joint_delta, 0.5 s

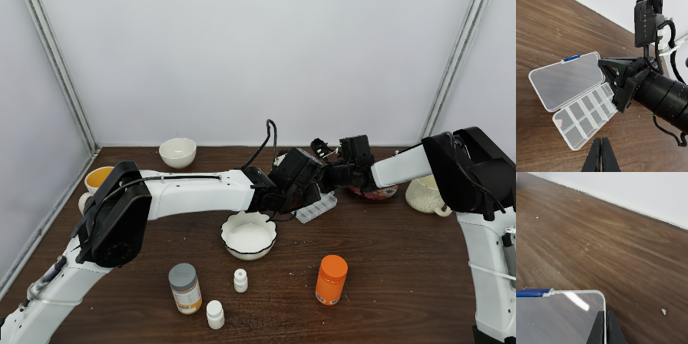R joints 19 128 78 13 -13 -9, 533 -170 39, 67 47 -58, 58 -82 0, 1. L joints -59 140 118 -18 -23 -58, 395 -118 103, 70 -40 -59, -4 -85 52, 0. Camera -193 -8 648, 78 1 -63, 1 -100 0

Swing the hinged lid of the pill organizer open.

R464526554465467470499
